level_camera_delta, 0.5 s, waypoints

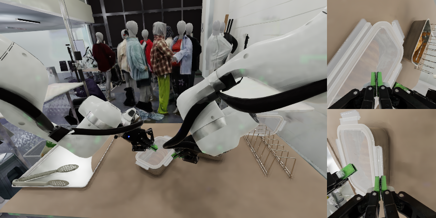R 28 425 455, -56 74 37, 61 67 -42, 0. L -63 427 509, 66 74 13, 72 -68 14, 0. Camera 504, -2 42 91, 100 5 0

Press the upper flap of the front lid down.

R489531508500500500501 L500506500500500501501
